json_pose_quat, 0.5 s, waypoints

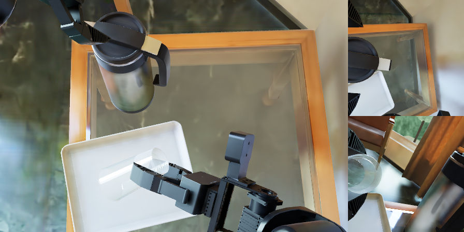R 317 52 221, 48 80 -36, 24 -51 -82, 56. L 546 76 365, -13 -54 -83, -97 23 0, 94. Camera 145 8 1096, 29 -2 -96, -7 -100 0
{"right": {"position": [0.317, 0.052, 0.221], "rotation": [0.493, -0.824, 0.019, -0.278], "gripper": 0.056}, "left": {"position": [0.546, 0.076, 0.365], "rotation": [0.231, 0.592, -0.751, 0.180], "gripper": 0.094}}

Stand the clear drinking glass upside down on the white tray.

{"right": {"position": [0.318, 0.048, 0.156], "rotation": [0.330, -0.873, -0.196, -0.302], "gripper": 0.015}}
